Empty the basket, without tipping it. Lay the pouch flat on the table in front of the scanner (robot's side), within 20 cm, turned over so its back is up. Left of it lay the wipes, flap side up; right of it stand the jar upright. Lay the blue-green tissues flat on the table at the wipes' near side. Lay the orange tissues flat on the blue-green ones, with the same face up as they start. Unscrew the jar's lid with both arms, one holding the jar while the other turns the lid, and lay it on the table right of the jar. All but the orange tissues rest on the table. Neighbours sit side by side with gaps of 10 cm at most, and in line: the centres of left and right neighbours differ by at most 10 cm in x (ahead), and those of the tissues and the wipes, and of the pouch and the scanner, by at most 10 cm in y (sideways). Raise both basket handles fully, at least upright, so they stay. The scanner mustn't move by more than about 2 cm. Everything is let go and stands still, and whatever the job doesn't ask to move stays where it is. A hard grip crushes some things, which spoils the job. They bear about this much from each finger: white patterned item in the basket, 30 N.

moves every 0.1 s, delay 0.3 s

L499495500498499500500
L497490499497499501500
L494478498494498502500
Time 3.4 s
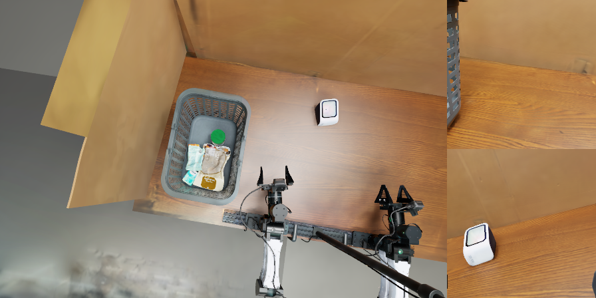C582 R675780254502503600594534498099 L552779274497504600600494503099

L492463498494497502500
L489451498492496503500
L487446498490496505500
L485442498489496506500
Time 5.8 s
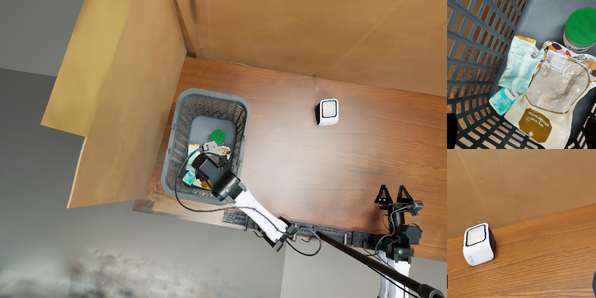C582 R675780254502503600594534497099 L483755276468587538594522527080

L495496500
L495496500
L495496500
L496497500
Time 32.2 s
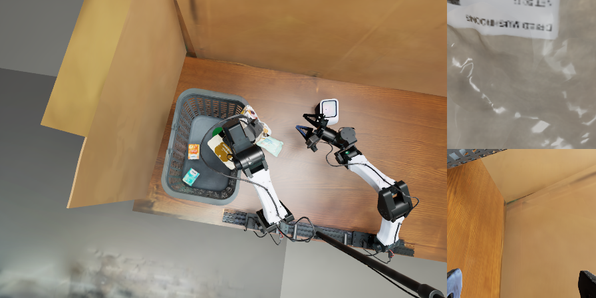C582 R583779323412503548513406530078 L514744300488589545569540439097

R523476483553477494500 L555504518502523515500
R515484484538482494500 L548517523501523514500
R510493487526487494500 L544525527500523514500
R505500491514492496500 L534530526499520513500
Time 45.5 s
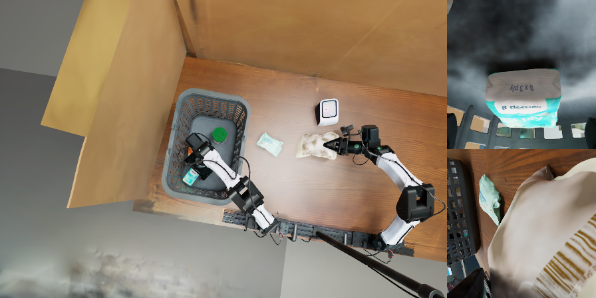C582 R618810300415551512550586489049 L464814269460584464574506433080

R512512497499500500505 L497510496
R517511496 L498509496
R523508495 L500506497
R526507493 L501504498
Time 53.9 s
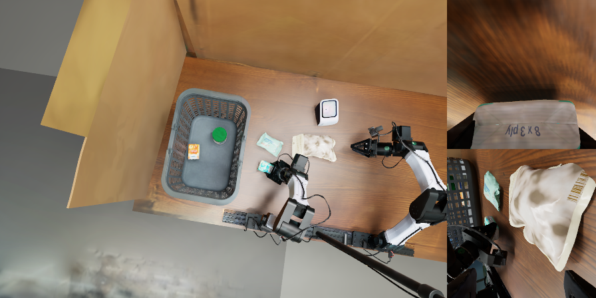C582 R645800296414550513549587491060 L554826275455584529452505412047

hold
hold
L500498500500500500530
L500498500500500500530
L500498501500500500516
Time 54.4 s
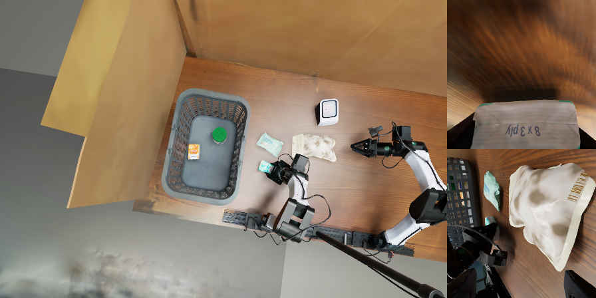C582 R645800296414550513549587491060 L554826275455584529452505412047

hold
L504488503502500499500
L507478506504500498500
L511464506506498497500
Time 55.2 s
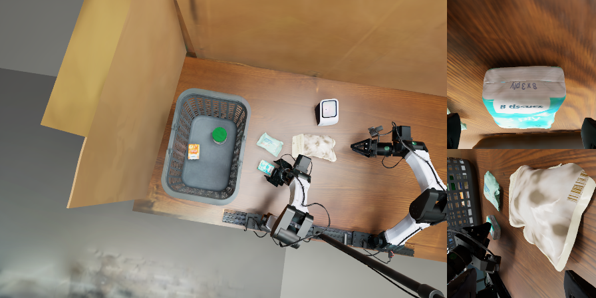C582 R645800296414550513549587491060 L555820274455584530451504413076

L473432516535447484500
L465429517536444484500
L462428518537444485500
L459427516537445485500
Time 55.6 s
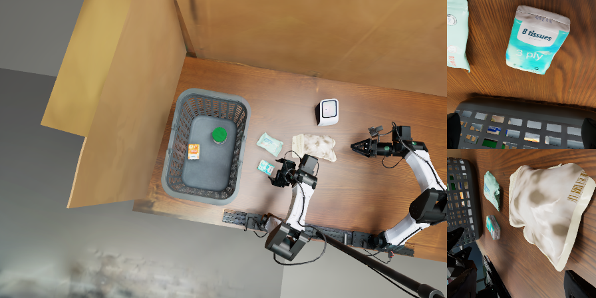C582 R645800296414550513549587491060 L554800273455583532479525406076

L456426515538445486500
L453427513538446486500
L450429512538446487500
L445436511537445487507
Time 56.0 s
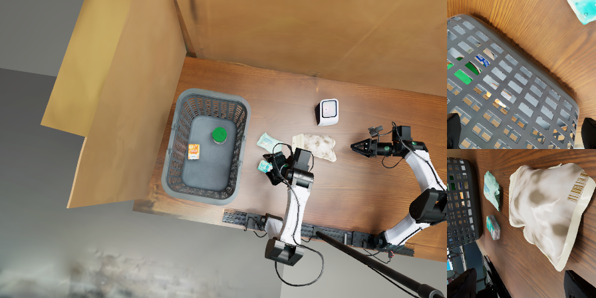C582 R645800296414550513549587491060 L542777277450580532534553422076

L441444512536445487507
L439461513533447487509
L440473514531449487506
L443494516527452487508
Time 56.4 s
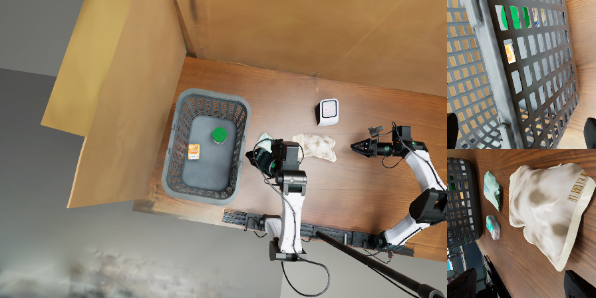C582 R645800296414550513549587491060 L525753279443575532572565477081

L445508519525454488506
L444529522524453488507
L442542525524451489505
L447557523523451489500
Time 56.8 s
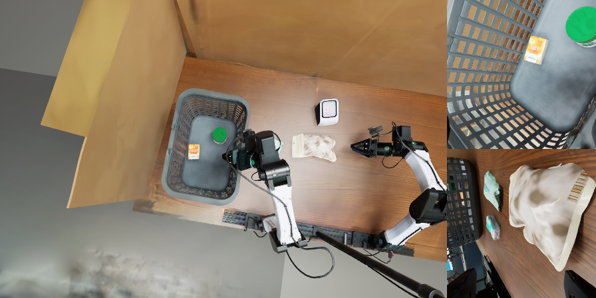C582 R645800296414550513549587491060 L506745283437574522576554535091

L452565522523451490500
L461574517522452492500
L467583513519453492500
L476588509518454493500
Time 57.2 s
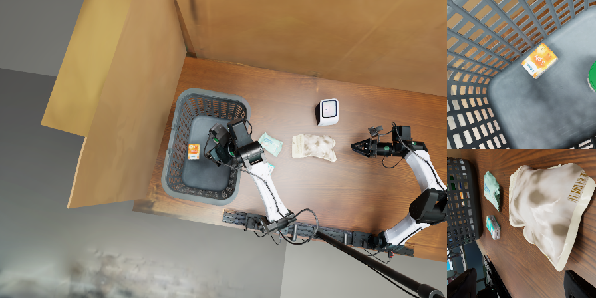C582 R645800296414550513549587491060 L488759291438578509554535576097

L481588506518454496500
L484577500517456499500
L484568496517458501500
L483550492513467502500
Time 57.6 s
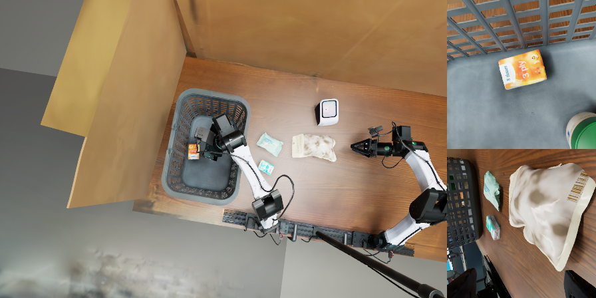C582 R645800296414550513549587491060 L479784297443582498518515597097

L482537489508476503500
L485523490503485502500
L489516491500490502500
L492513493498494502500
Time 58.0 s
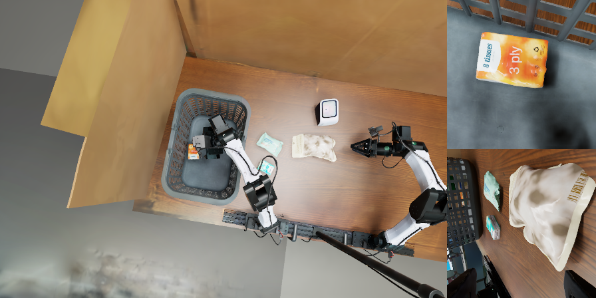C582 R645800296414550513549587491060 L476803298445583492483498599097

L492512493498495501500
L492512493497496501500
L492512493497496501500
L494509494497497501500
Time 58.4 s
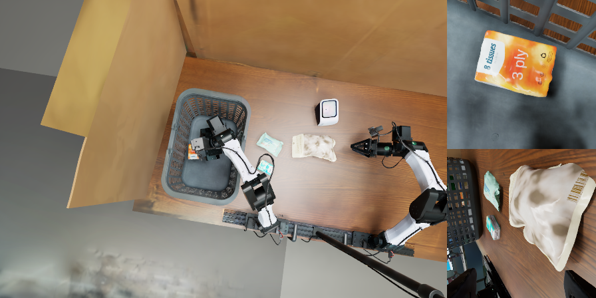C582 R645800296414550513549587491060 L475805297445583492476494597097

L496504496
L497500498
hold
hold
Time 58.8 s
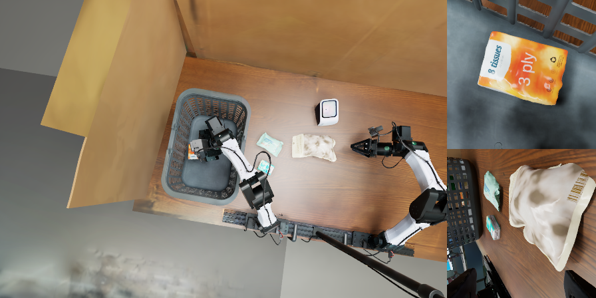C582 R645800296414550513549587491060 L474808296446583488474497596097

hold
hold
hold
L496505500
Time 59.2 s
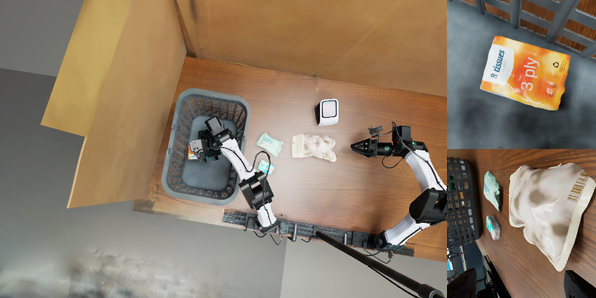C582 R645800296414550513549587491060 L473808295445582487473497596097

L492510498
L488517495
L487522492
L489521493498502498500
L492519494497503498500
L496515496498503498500
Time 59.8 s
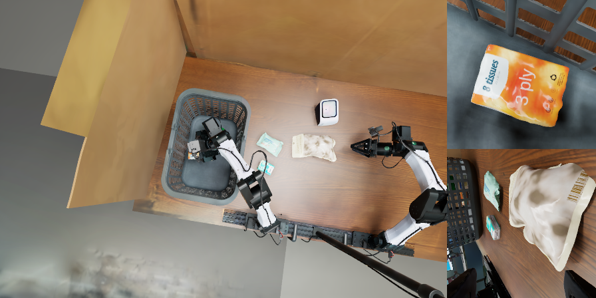C582 R645800296414550513549587491060 L469811295444582488471494596097

L498513497498503498500
L499511498498503498500
L499510498498503498500
L500508498499503498500
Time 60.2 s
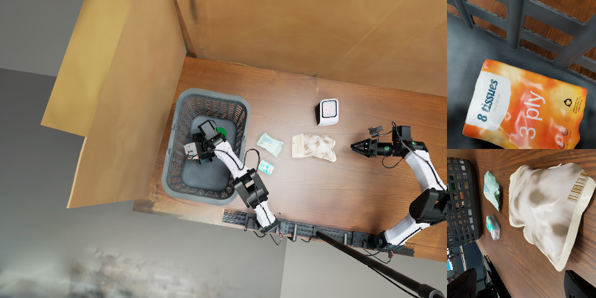C582 R645800296414550513549587491060 L465816293443581488471494596097

L502505499499502497500
L503504499499502497500
L503503500499502498500
L503502500499502498500
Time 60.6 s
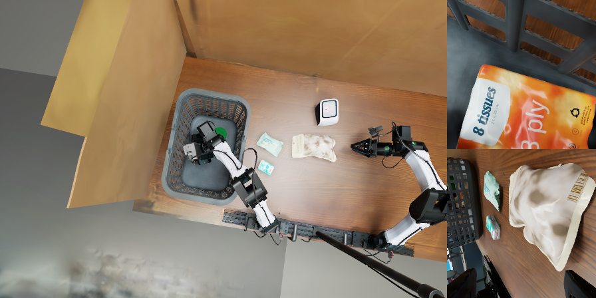C582 R645800296414550513549587491060 L464818293443581488472495596097

L503502500499502497500
L503502500499502498495
L502502500500501498495
L501501501500501499492
L501501500500500499492
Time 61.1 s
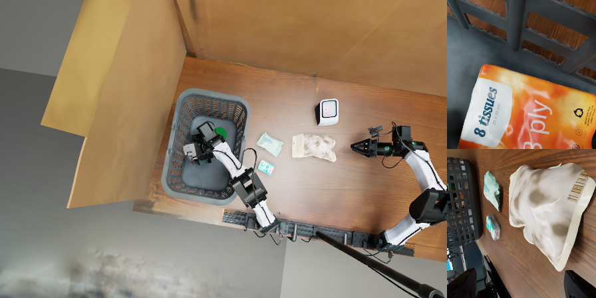C582 R645800296414550513549587491060 L464819293444582488472496596096

L500500500500500500492
L500500500500500500492
L500500500500500500492
L500500500500500500492
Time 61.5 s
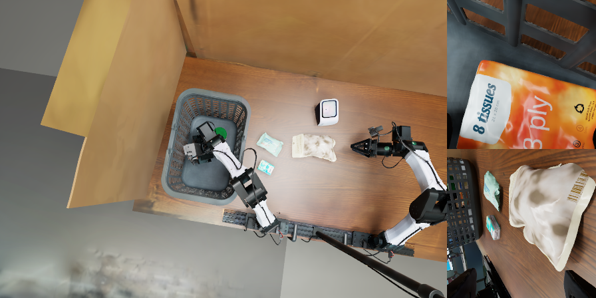C582 R645800296414550513549587491060 L465819293445583488473496596085

L500499500500500500492
L500499500500500500492
L500500500500500500492
L500500500500500500492
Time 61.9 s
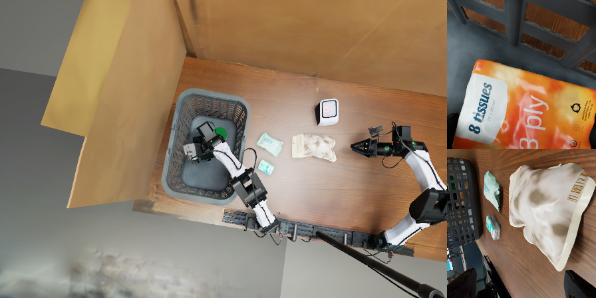C582 R645800296414550513549587491060 L465819293445583488473496596074

L500500500500500500492
L500499500500500500495
L500499500500500500495
L500500500500500500506
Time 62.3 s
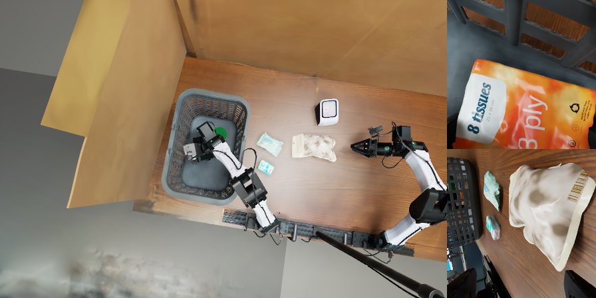C582 R645800296414550513549587491060 L465819293445583488473496596069

hold
hold
hold
L499486503502500501500
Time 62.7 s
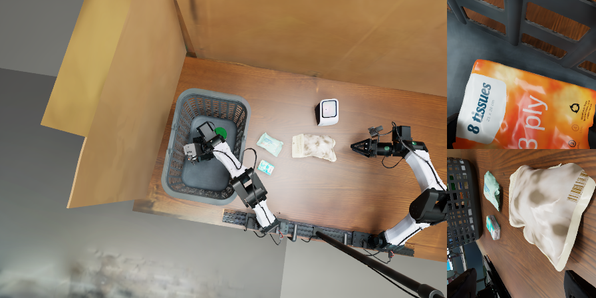C582 R645800296414550513549587491060 L465819293445583488473496596069

L499471506503500503500
L502458508504502503500
L504445511506503504500
L508427512508510506500
L513414514510517507500
L524414508508524506500
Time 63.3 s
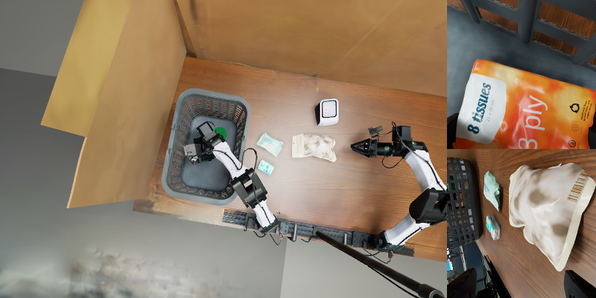C582 R645800296414550513549587491060 L466817291447584485473501596069

L533422499504527504500
L541431493501529503500
L544432494502531503500
L547429495504532504500
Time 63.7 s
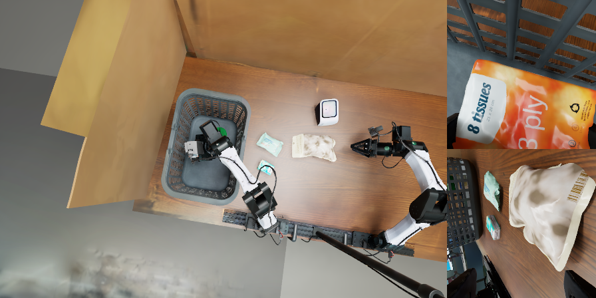C582 R645800296414550513549587491060 L470794292442581499488493599069

L550426495505533505500
L556430493505534505500
L559434493506535506500
L564442492507536506500
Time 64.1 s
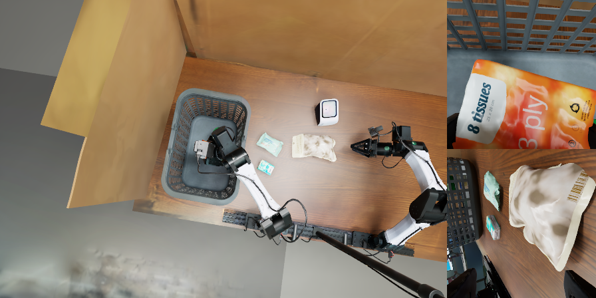C582 R645800296414550512549587491060 L482773289443580517517491598069

L569449491507537506500
L574466489506538505500
L577482487504538504500
L571503486501536502500
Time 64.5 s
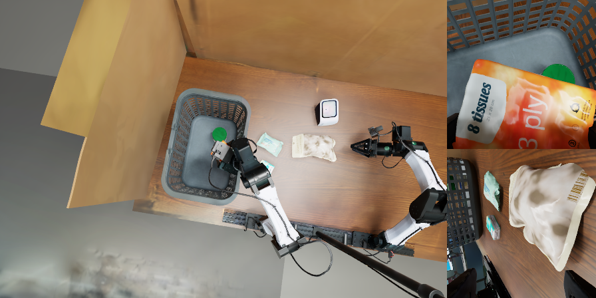C582 R645800296414550512549587491060 L501755285449577538549489586069

L564515488500534502500
L554531491498532501500
L548540494498531501500
L541553494497531501500
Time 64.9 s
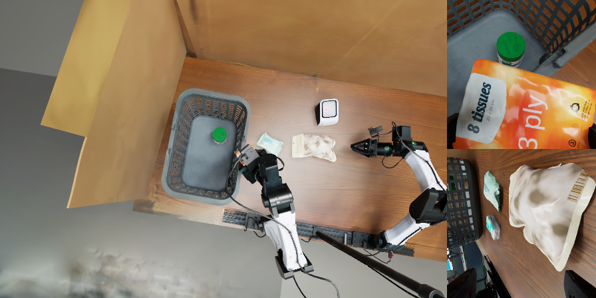C582 R645800296414550512549587491060 L524751280465574557578490562069

L538561495497531501500
L535567494496532500500
L534569493496532500500
L531568493497532500500
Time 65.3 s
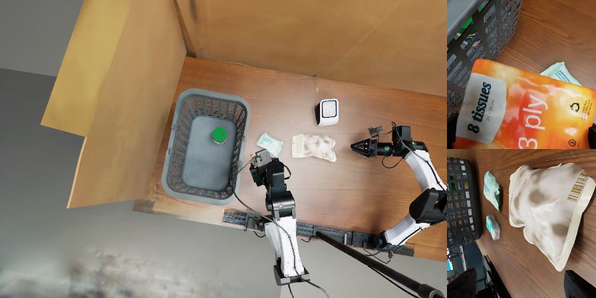C582 R645800296414550512549587491060 L535764278480577561592493540069

L528566493498531500500
L524557493499528500500
L519551494498525500500
L514540496499520499500
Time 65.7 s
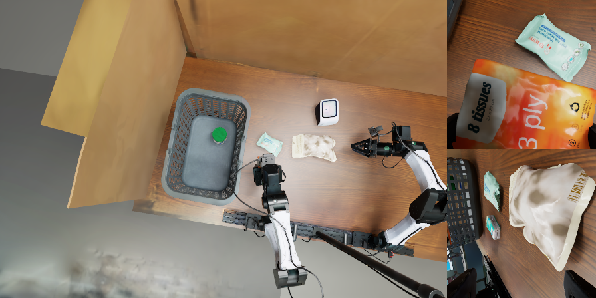C582 R645800296414550512549587491060 L545793276499581558600495509069

L511533498500517499500
L509524499502512499500
L508519499502508499500
L506513500503505499500
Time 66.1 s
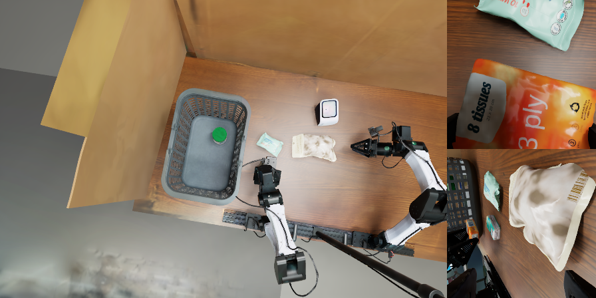C582 R645800296414550512549587491060 L549811274511584553599496487069

L505510501502503498500
L504505501502502498500
L504501501502502498500
L504498501503502498500
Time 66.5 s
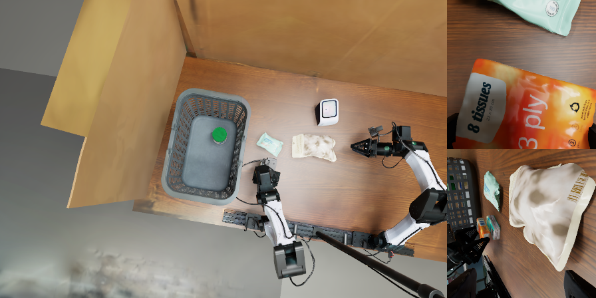C582 R645800296414550512549587491060 L550817274514584552598496481069

L504497502503502498500
L504497502503502498500
L504496503503501499500
L503497502
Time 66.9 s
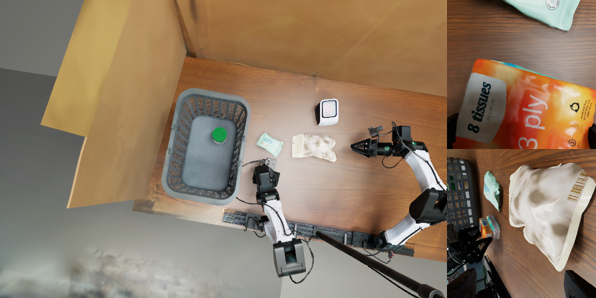C582 R645800296414550512549587491060 L550819273514584552598496480069

L502497501
L501497501
L501498501
hold
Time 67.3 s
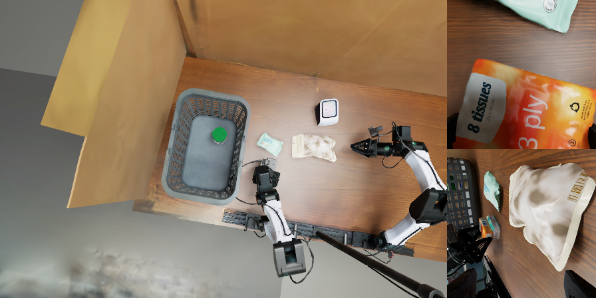C582 R645800296414550512549587491060 L550819274515584553598495479069

hold
hold
L500500500500500500530
L500500500500500500530
L500500500500500500516
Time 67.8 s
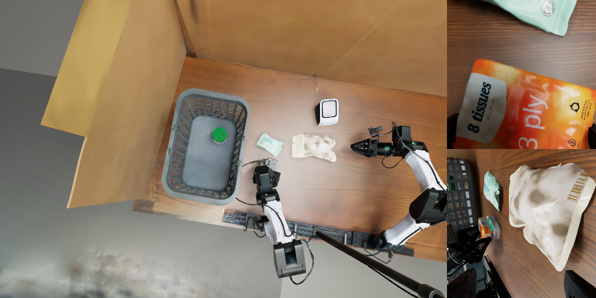C582 R645800296414550512549587491060 L550819274516583554598495479069

hold
L499490501502500500500
L498479503503500500500
L497467499503500500500
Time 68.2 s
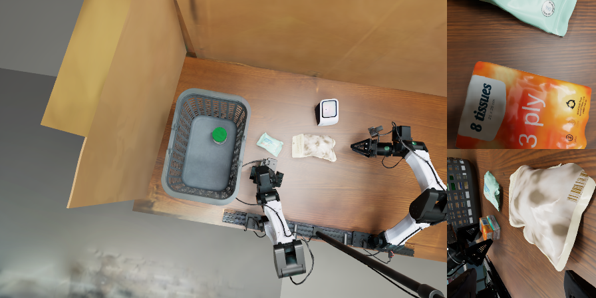C582 R645800296414550512549587491060 L550819274516583554598495479098

L496457498504500501500
L492440501506500502500
L489430502506499503500
L486423508506499504500
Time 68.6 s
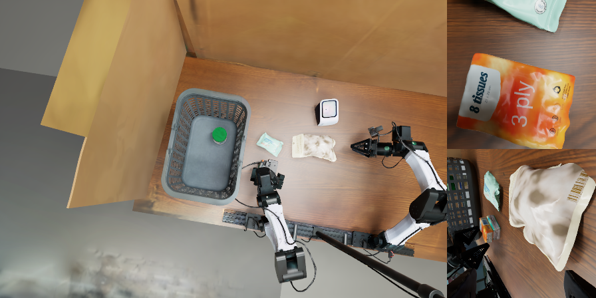C582 R645800296414550512549587491060 L551814271516583553598494479098

L485424511505499504500
L483425515504499504500
L482427516504499503500
L480428517504499504500
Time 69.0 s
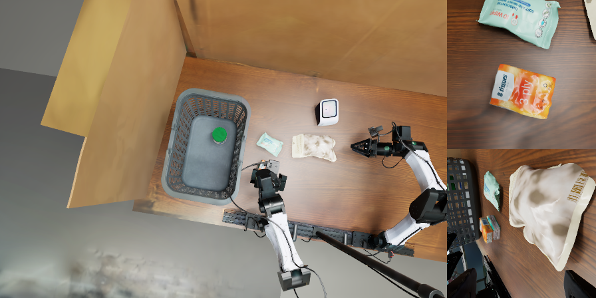C582 R645800296414550512549587491060 L548793270514582555598496482098

L480429516504499504500
L474436518504499504500
L469444519504498504500
L457459522502498503496
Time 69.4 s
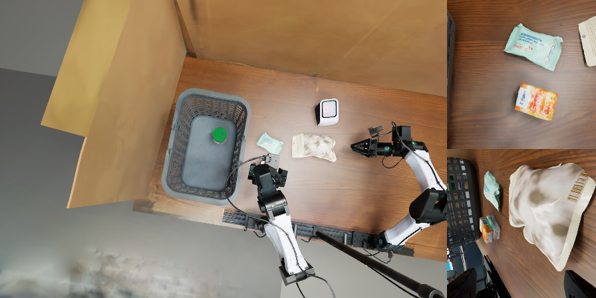C582 R645800296414550512549587491060 L542769274510581557599498485098

L448468525501498503500
L437481528501499502495
L433490528500500502500
L434502526499501501500
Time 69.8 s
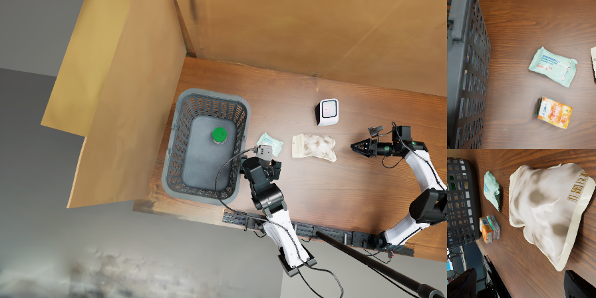C582 R645800296414550512549587491060 L530752280504580560600501492096

L436509526499502501500
L447520524498503501500
L456529522497503501500
L469542521495504501495
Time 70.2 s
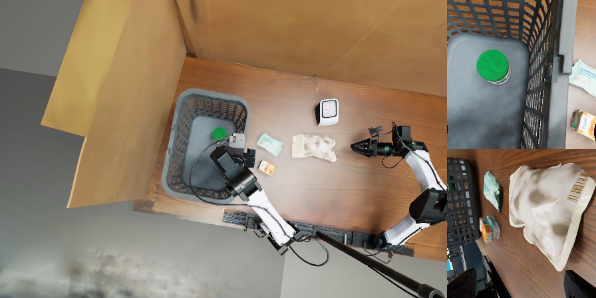C582 R645800296414550512549587491060 L507751290501581559600501498093

L476551520494504500495
L488562517491503500500
L497572515489503499500
L504568514488502499500
